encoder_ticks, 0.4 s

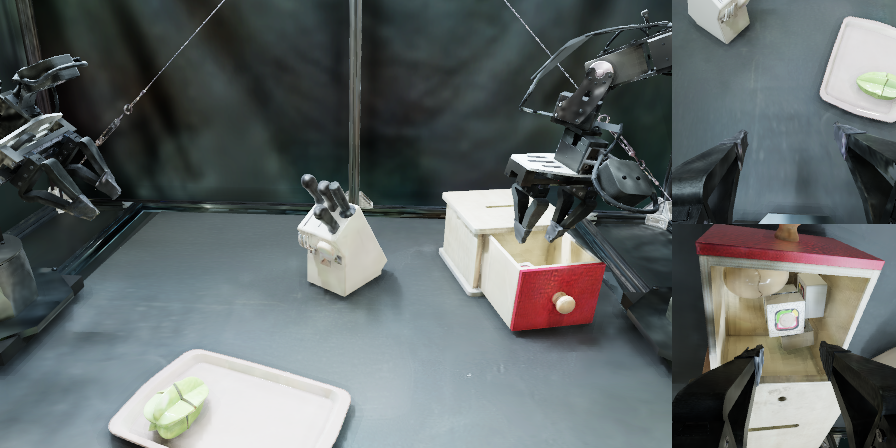R joints -28 -27 51 3 55 -140, 103 -261 111, 4 17 -98, -37 92 14, 40. L joints -6 -77 68 12 50 -16, 16 291 181, 6 -76 -65, -100 -9 1, 69. Camera -583 -35 416, 92 6 -40, 7 -100 0
1731,1745,2628,2079,2677,455,40,1978,1177,2817,2184,2618,1866,69

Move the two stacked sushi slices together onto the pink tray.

1735,1773,2667,2081,2615,450,41,1978,1177,2817,2184,2618,1866,69
